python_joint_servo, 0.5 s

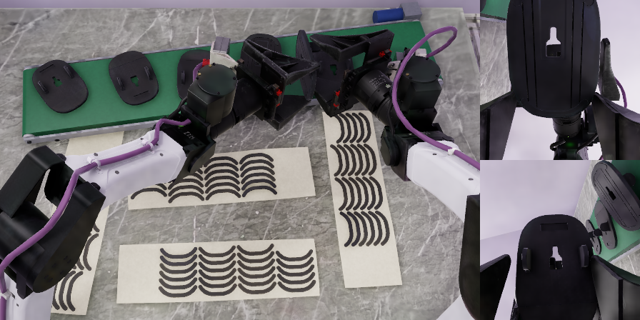R joints 7 104 56 32 -25 90, 483 -140 184, 82 52 -23, -26 -2 -97, 86. L joints -38 119 76 33 10 -96, 434 -115 188, 66 -73 -17, 21 -4 98, 79. Camera 2 -5 863, 39 -1 -92, 3 -100 2
right.servo_j([0.125, 1.811, 0.986, 0.560, -0.431, 1.577])
right.gripper.move(0.086)
left.servo_j([-0.663, 2.084, 1.325, 0.578, 0.174, -1.670])
left.gripper.move(0.079)

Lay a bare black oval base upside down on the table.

right.servo_j([0.055, 1.738, 0.933, 0.508, -0.523, 1.436])
left.servo_j([-0.620, 1.993, 1.232, 0.558, 0.213, -1.607])
left.gripper.move(0.065)
